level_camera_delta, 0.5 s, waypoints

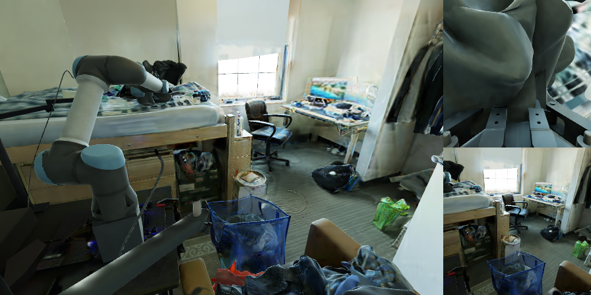R -564 168 1555, -22 46 86, 88 47 -3, 15. Camera 1434, 0 39 92, 100 0 0

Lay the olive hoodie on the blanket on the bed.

R498511500499500501485
